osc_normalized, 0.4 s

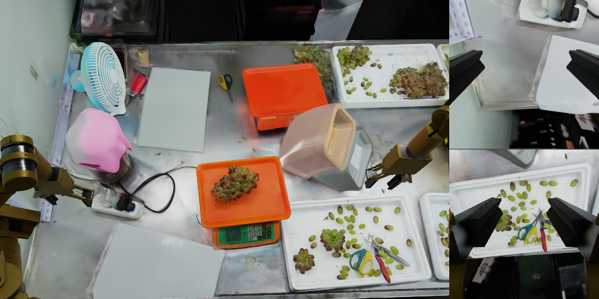R 426 -423 286, 0 0 -100, -2 -100 0, 54. L 345 490 234, -1 1 -100, -1 -100 -1, 91. Camera -6 48 1335, 45 0 -89, 4 -100 2

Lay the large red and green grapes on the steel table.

[0.060, 0.359, -0.051, 0.083, 0.021, 0.327, -0.17, 0.000, 0.000, 0.000, 0.000, 0.000, 0.000, -1.00]
